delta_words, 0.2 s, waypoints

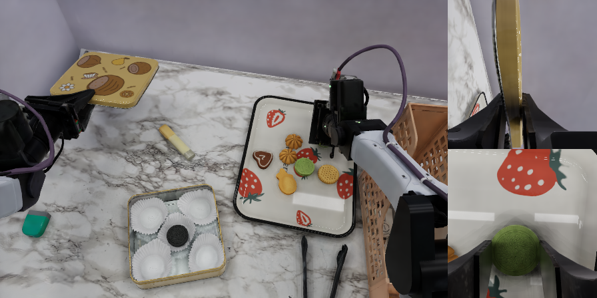R 250 729 506, 9 72 68, 99 0 -12, 45. L -278 562 483, 17 20 96, 2 -98 20, 12. Camera 752, 0 84 54, 100 0 0

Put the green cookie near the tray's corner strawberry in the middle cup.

R up 23 near 3 tipaway 2 close 11 L right 0 close 12
